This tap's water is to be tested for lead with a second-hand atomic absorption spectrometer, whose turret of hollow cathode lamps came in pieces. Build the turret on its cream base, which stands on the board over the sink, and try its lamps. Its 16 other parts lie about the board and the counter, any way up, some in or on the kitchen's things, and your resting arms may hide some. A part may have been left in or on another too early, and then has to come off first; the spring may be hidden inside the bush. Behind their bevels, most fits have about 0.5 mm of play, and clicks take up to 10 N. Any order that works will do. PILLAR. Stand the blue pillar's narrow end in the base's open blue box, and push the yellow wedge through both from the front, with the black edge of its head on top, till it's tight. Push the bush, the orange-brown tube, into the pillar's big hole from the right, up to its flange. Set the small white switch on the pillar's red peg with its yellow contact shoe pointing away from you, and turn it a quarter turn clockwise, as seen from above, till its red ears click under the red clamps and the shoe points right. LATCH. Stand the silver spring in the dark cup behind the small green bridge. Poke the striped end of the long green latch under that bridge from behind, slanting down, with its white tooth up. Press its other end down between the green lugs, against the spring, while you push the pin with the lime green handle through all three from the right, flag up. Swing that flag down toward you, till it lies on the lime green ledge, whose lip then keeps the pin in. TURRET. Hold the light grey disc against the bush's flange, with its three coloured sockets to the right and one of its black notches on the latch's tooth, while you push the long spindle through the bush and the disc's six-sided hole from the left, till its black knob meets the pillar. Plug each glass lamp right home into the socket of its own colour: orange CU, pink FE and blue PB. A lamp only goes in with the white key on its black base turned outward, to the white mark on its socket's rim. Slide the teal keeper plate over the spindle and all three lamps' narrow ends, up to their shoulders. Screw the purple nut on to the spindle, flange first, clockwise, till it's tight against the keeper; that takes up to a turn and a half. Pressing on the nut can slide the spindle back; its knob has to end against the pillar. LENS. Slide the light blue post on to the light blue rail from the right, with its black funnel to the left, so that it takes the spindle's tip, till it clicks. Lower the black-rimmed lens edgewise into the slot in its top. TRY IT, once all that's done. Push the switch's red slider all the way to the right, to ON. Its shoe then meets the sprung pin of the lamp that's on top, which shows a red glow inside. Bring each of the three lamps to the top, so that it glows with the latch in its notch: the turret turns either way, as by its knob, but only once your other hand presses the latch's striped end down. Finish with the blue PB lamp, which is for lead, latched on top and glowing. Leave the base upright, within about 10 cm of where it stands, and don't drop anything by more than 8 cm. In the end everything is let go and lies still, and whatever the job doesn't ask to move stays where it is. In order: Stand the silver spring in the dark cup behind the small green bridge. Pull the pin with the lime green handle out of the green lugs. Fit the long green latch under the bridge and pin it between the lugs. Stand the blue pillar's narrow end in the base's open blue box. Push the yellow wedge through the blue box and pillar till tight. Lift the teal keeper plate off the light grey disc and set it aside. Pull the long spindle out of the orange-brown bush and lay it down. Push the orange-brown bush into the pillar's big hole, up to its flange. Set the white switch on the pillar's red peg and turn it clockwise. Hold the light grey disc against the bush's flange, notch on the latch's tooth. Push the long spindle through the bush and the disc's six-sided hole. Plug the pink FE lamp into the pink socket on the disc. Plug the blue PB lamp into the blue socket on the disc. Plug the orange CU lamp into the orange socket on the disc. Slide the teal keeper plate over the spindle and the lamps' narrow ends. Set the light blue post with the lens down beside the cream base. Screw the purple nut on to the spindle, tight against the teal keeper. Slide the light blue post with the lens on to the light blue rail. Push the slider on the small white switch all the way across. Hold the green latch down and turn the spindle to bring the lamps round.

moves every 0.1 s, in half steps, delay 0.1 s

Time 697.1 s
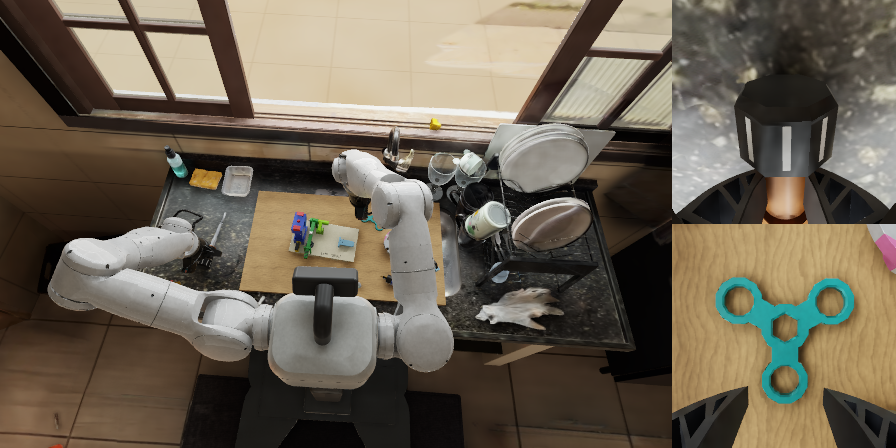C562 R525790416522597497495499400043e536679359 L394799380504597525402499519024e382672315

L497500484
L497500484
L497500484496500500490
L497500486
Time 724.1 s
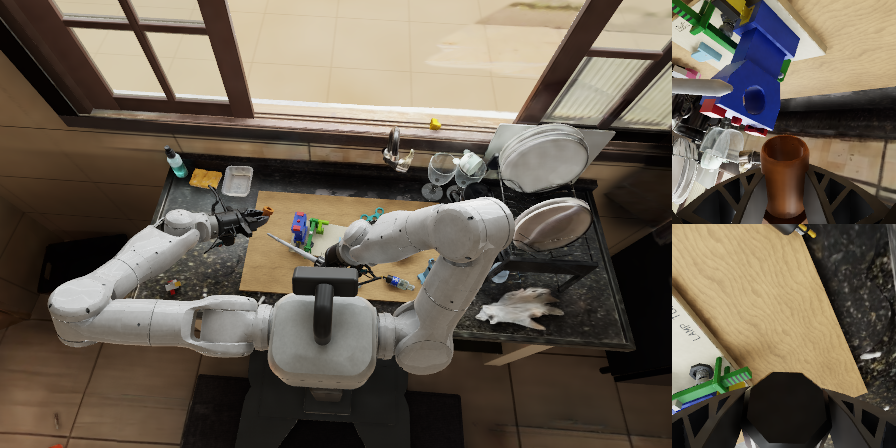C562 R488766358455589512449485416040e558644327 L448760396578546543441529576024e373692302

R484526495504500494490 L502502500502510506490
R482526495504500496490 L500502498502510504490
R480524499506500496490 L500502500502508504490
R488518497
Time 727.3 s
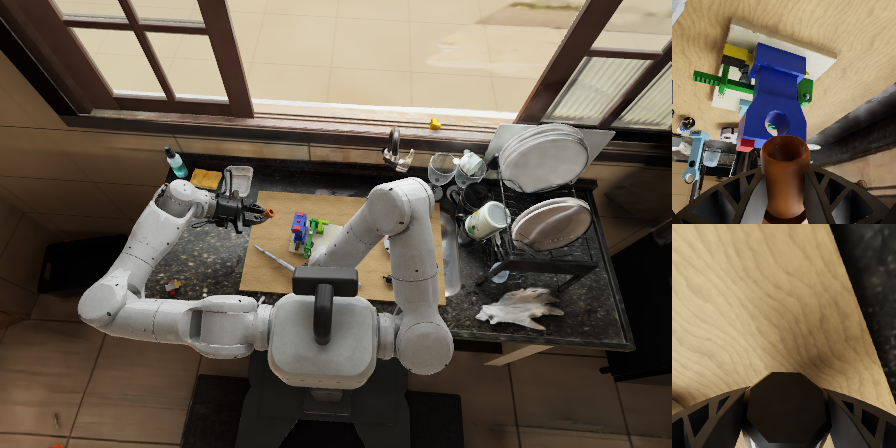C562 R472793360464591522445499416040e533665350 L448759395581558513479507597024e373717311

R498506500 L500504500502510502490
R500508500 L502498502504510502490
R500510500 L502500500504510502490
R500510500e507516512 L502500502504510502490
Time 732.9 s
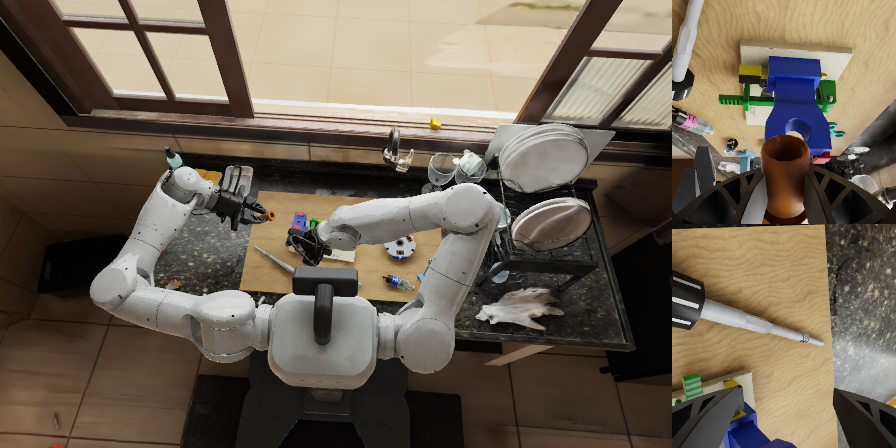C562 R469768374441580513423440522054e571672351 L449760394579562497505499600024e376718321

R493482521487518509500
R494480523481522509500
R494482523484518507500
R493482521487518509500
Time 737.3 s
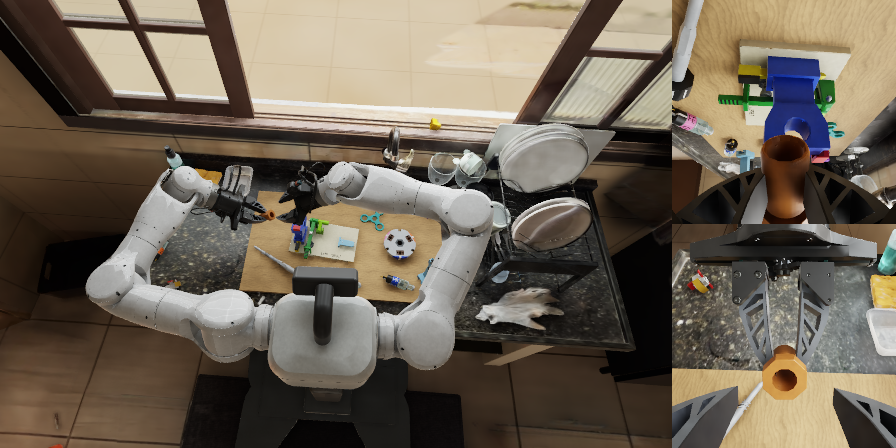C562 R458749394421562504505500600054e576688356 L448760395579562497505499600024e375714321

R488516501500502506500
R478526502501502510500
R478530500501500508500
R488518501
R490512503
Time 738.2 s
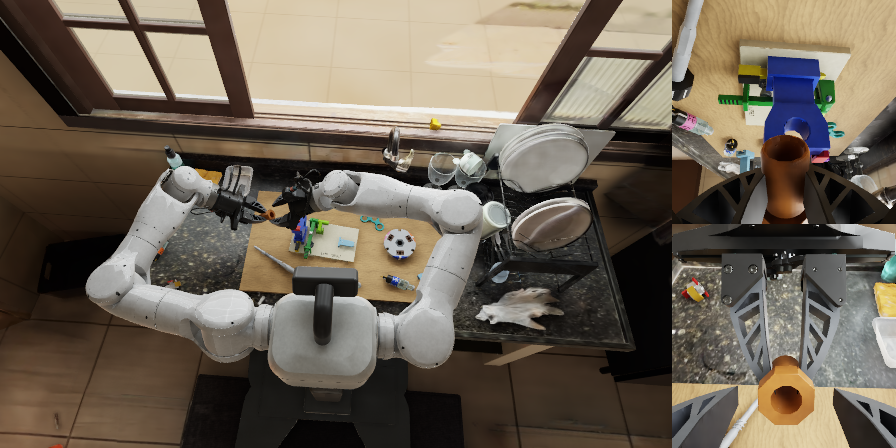C562 R452755394418557504505500600054e572692359 L448760395579562497505499600024e375714321

R490506503
R488508503
R488508503
R492506503
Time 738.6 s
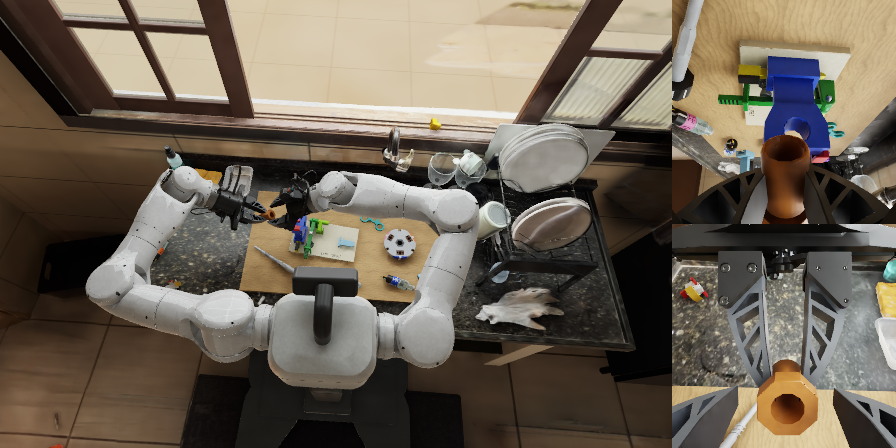C562 R450756394418557504505500600054e571693360 L448760395579562497505499600024e375714321

R498502502500500500460
R500500504502500500460
R500500502502500500460
R500500500500500500470
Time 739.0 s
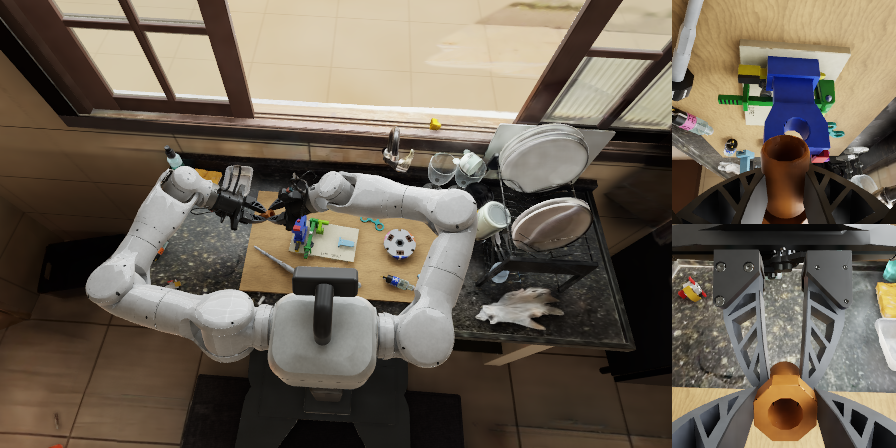C562 R449756395418557504505500600032e570693360 L448760395579562497505499600024e375714321

R500500500500500500470
R500500500500500500470
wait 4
L500500500500500500515
L500500500500500500515
L500500500500500500513
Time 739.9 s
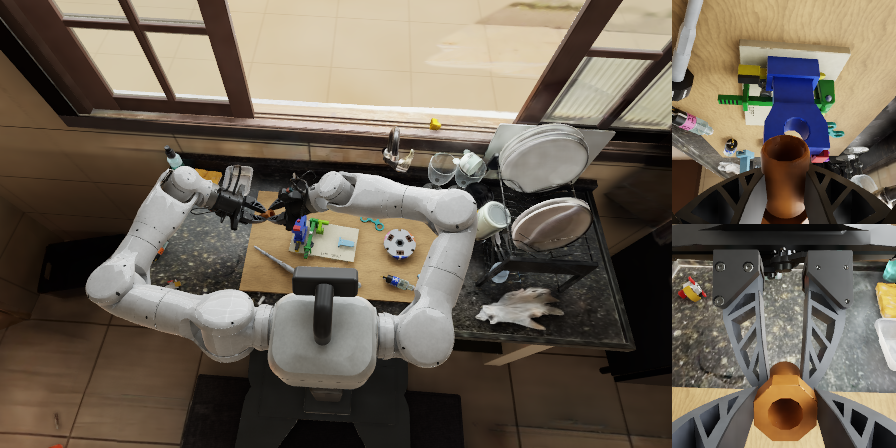C562 R449756395418557504505499600032e570693360 L448760395579562497505499600030e375714321

hold
hold
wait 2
L494496498
L488492499
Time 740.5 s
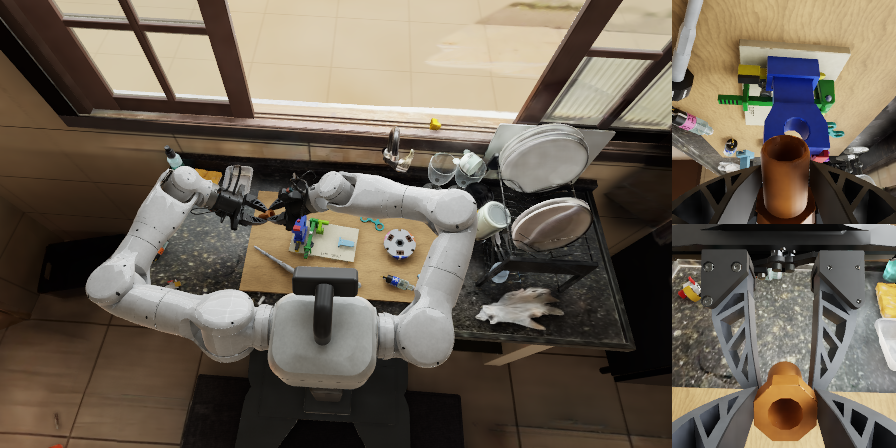C562 R449756395418557504505499600032e570693360 L448760395579562497505499600037e375714321

L486488501
L488488503
L488490503
L490490501
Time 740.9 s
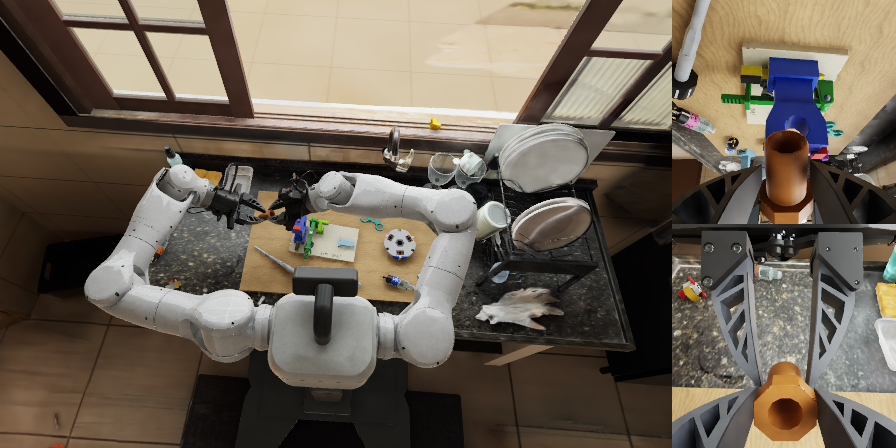C562 R449756395418557504505499600032e570693360 L446758395579562497505499600037e375713320

L492492501
L492492501
L492492501
L492492501
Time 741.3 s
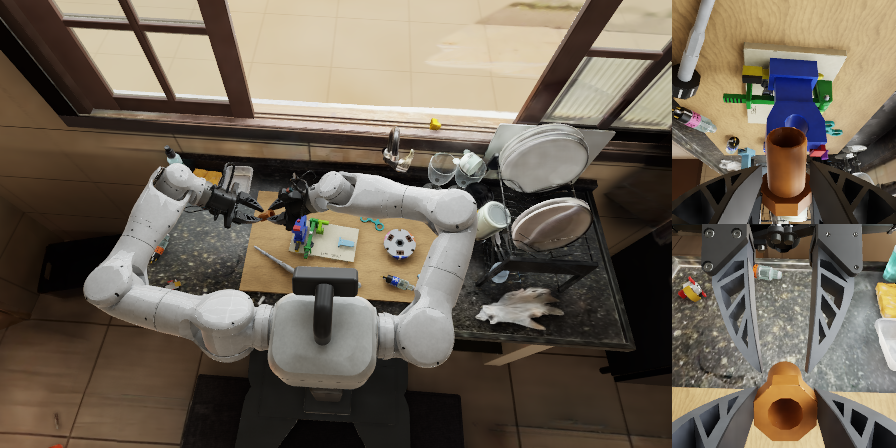C562 R449756395418557504505499600032e570693360 L444757395579562497505499600037e375713320

L494494500
L494494500
L494494500
L494494500
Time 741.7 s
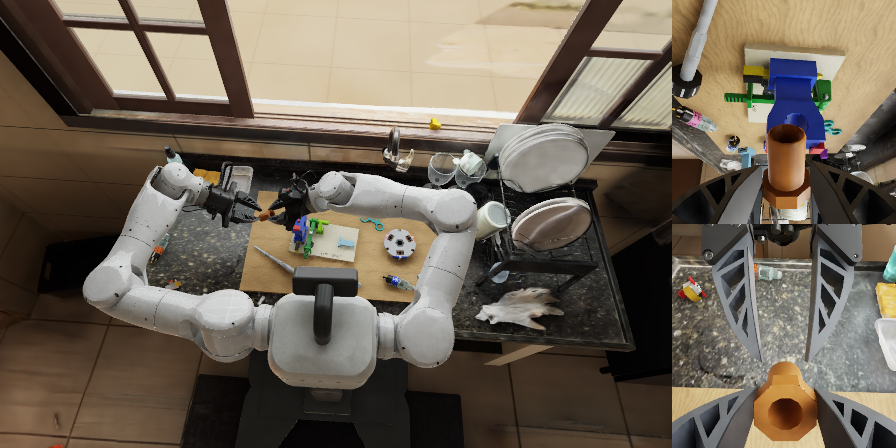C562 R449756395418557504505499600032e570693360 L443756395579562497505499600037e375712320

L494494500
L494492500
L494492500
L494494500
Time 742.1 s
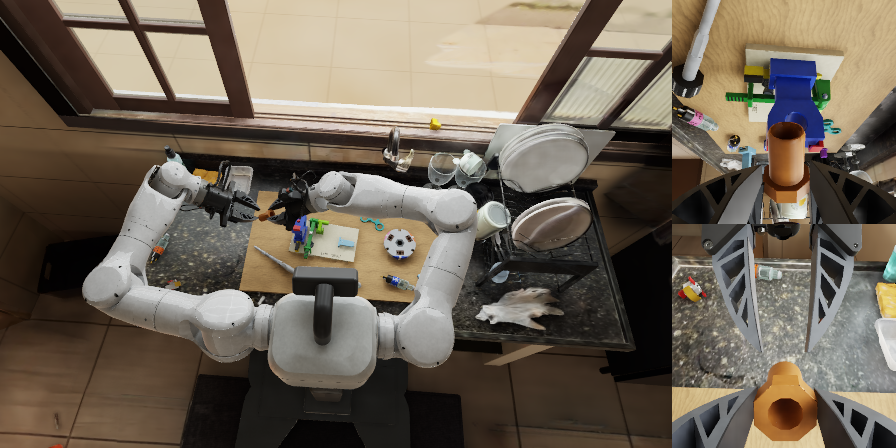C562 R449756395418557504505499600032e570693360 L442755395579562497505499600037e375712320

L494494500
L494494500
L496494502
Le500490502
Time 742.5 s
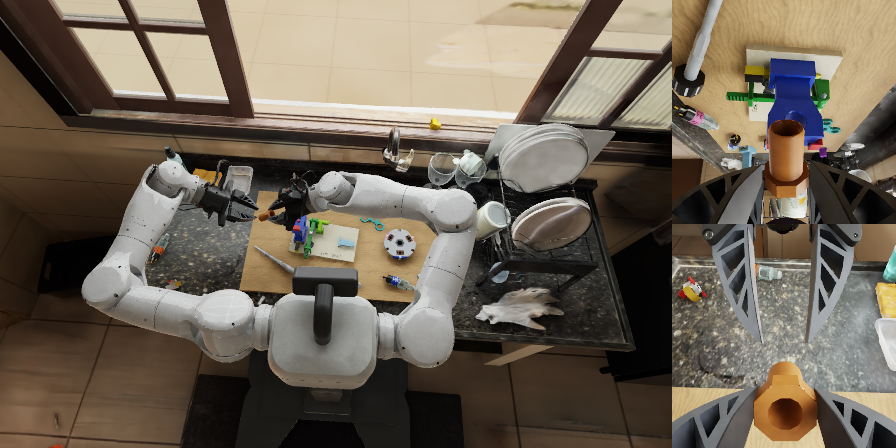C562 R449756395418557504505499600032e570693360 L441754395579562497504499600037e375712319

Le500490502
hold
hold
hold
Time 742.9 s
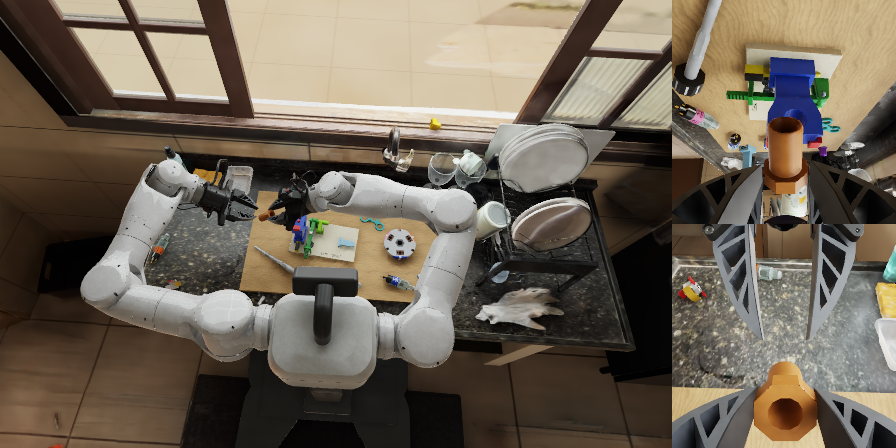C562 R449756395418557504505499600032e570693360 L441753395579562497505499600037e375711320

hold
Re488472497
Re475446494
R502502502e467434492
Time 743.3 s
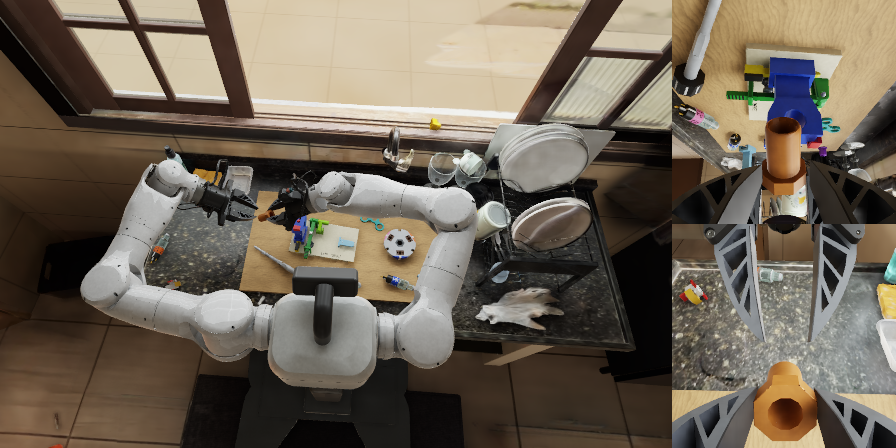C562 R449756394418557504505500600032e568690360 L441754395579562497505499600037e375711320

Re461434489
R502500504e455430485
R505500508e447426482
R507498510e440426478
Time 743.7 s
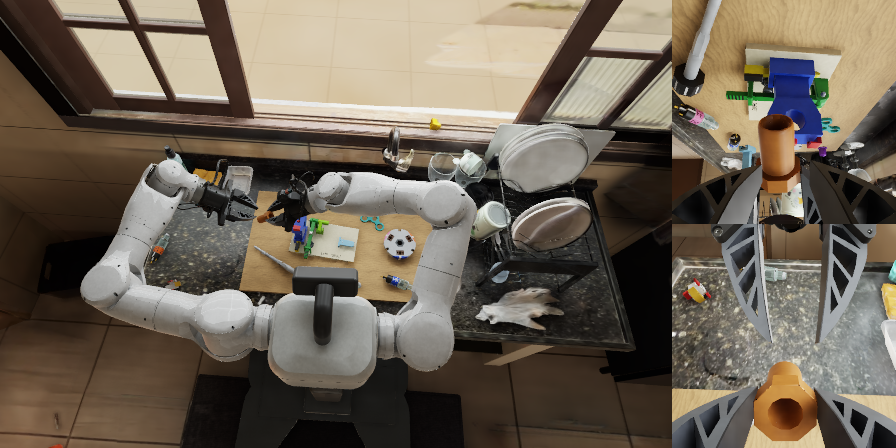C562 R448757393418557503504500600032e562680358 L441754395579562497505499600037e375711320

R509498511e434428475
R507498512e438436474
R507498512
R505494512
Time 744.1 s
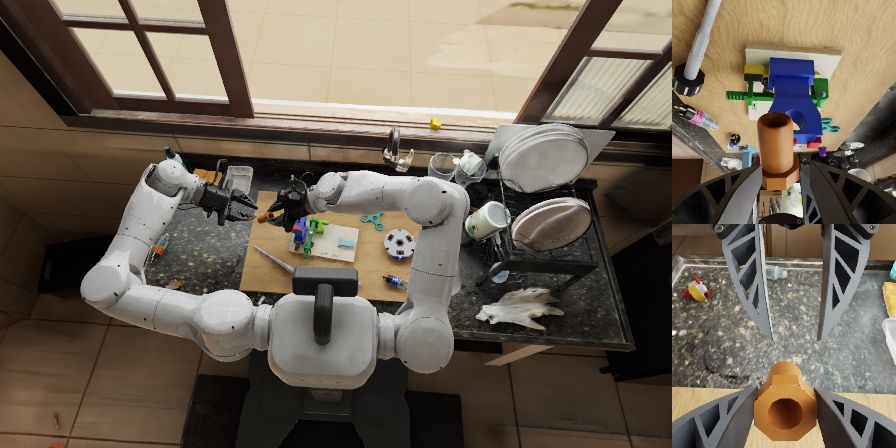C562 R449757393418558503504500600032e554672356 L441754395579562497505499600037e375711320

R503492510
R502496506
R502498504
hold
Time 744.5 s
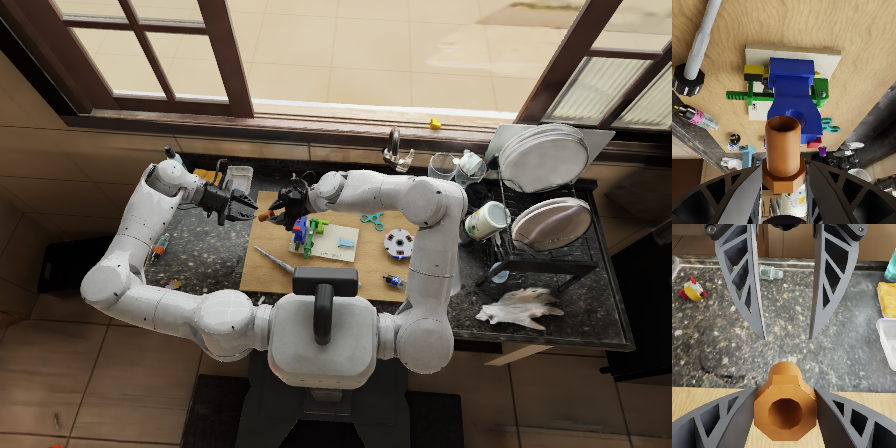C562 R449757394418557504505500600032e552669355 L441754395579562497505499600037e375711320

hold
hold
hold
hold
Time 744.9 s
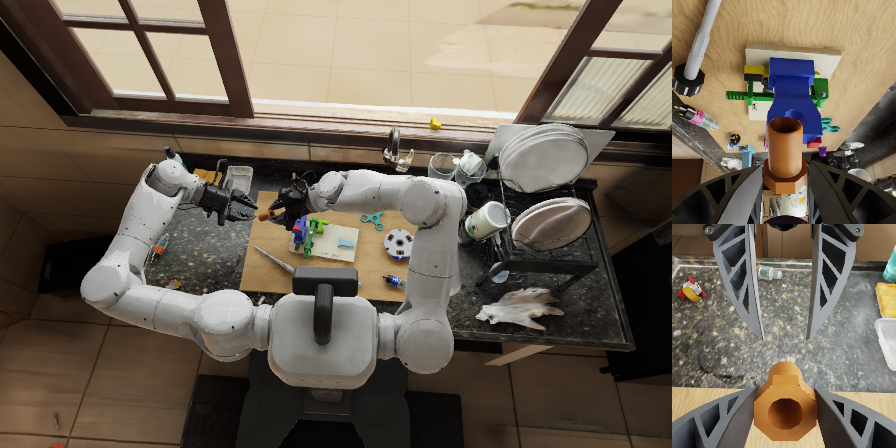C562 R449756395418557504505499600032e552669354 L441754395579562497505499600037e375711320

R526488500501504512490
R554474498504506526490
R546484503501506516490
R548496501499506518490
R560498498502506526490
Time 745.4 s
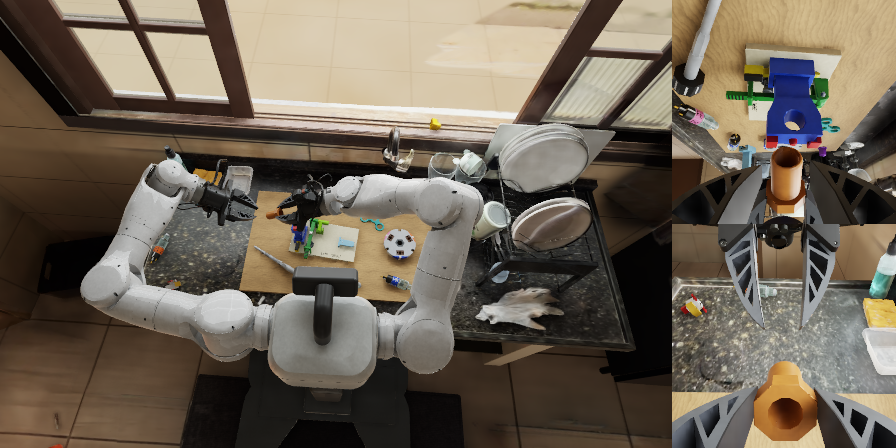C562 R457753394412546507507498600032e561669353 L441754395579562497505499600037e375711320

R556510502499508518490
R550514500499508518490
R558516498502506524490
R562524500499506518490
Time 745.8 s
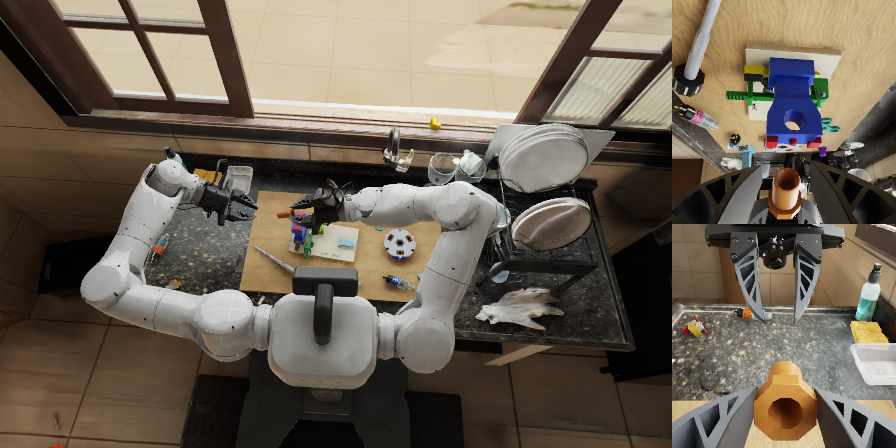C562 R467753394406531511511498599032e571674353 L441754395579562497505499600037e375711320

R556530500499506518490
R558536498500506524490
R558544500499508520490
R548544503499506518490e550578494
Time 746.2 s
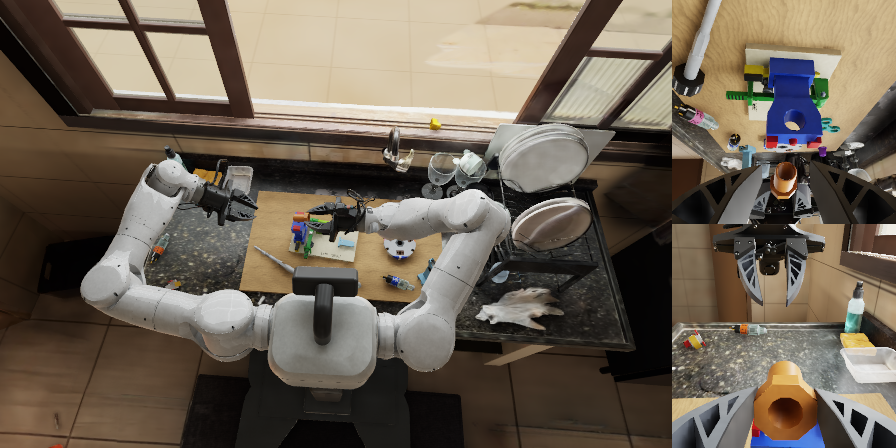C562 R479759393402516514514499599032e580685353 L441754395579562497505499600037e375711320

R538542503501504516490e549586490
R534538506499506516490
R525528506501506514490
R518522503501504508490
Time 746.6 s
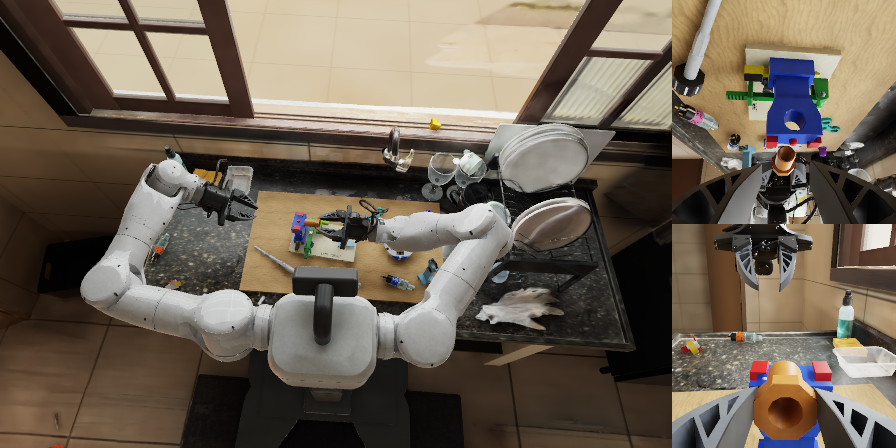C562 R486766393401505517517500599032e587699352 L441754395579562497505499600037e375711320

R508520503e525546484
R502520504e527550482
R503514508500502504490
R500512506
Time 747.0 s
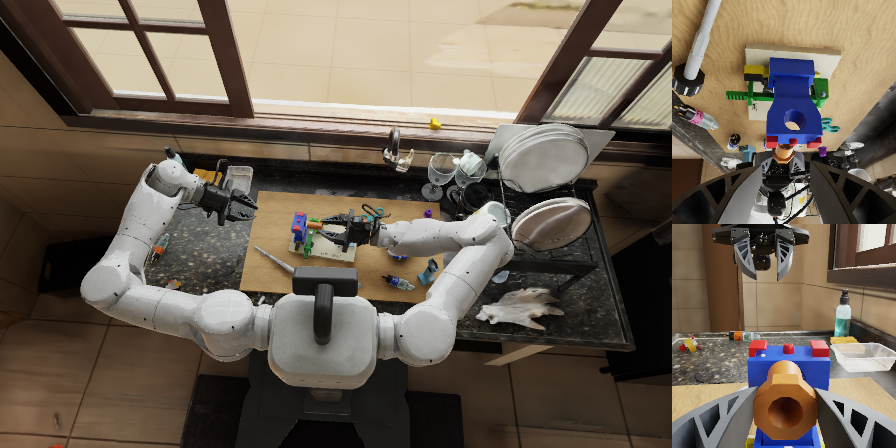C562 R487771393402502517517500598032e591707350 L441754395579562497505499600037e375711320

R498514504500502502490e511534489
R496514502e515540485
R502512506498502504490
R502508506
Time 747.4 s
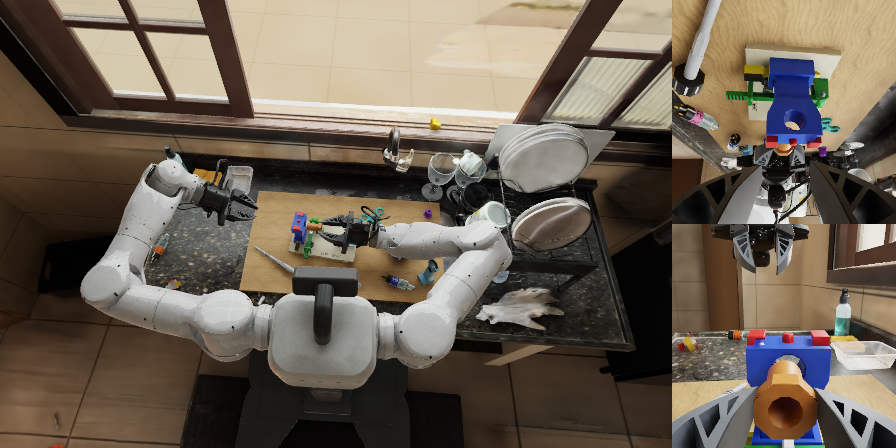C562 R487773393402501517517501598032e592712349 L441754395579562497505499600037e375711320

R502506504
Re508512493
Re508510493
hold
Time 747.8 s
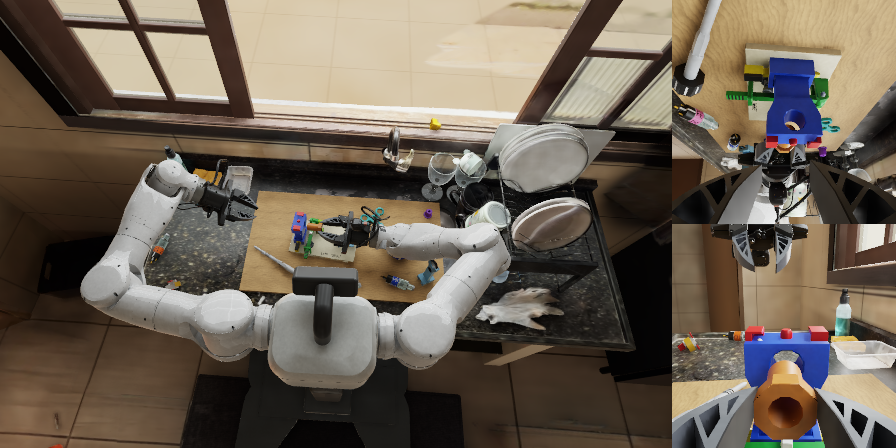C562 R487774393401500517517501599032e592714348 L441754395579562497505499600037e375711320

hold
hold
hold
hold
hold
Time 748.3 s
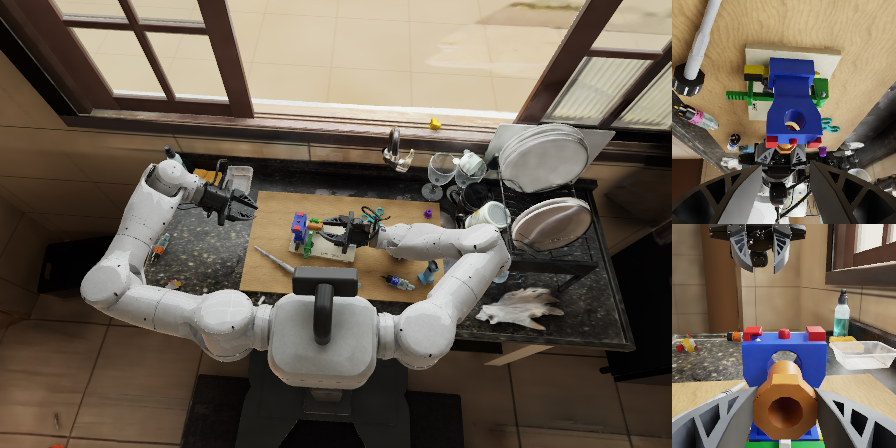C562 R487774394402500518518501598032e593715348 L441754395579562497505499600037e375711320

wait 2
R496500500
R494498500
R490498503
R490498501e507518491
R492498501e509518489
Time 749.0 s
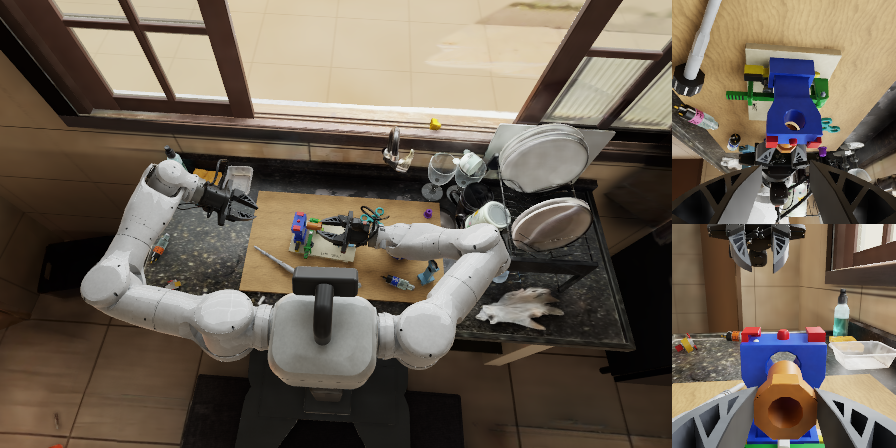C562 R486774394402500517517501598032e592715348 L441754395579562497505499600037e375711320

R500496502
hold
hold
hold
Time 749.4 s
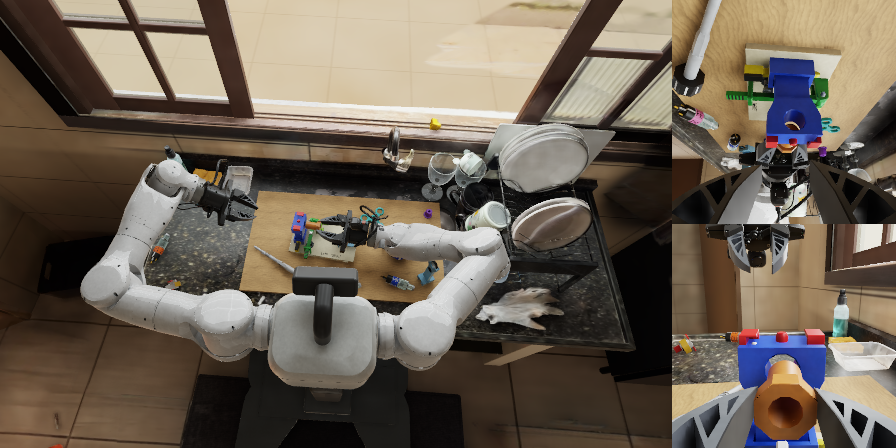C562 R486774394402500518518501598032e593717347 L441754395579562497505499600037e375711320

R496498498
R492498497
R486498499
R484498499e500514498
R484498501e500518496
R492498501
